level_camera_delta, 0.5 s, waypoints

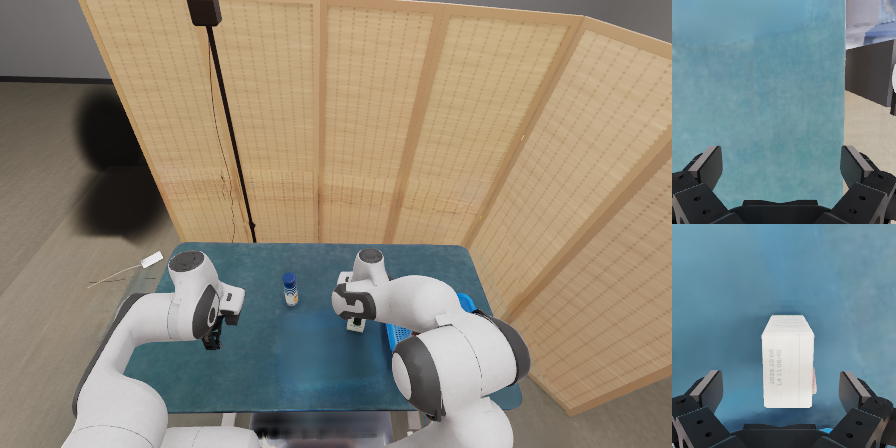R 119 1028 547, -2 100 -1, 21 2 98, 85. L -293 857 391, 0 100 0, -4 0 -100, 85. Camera 1155, 3 72 69, 100 -3 0

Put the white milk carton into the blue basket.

R498507505501500498499 L501501500
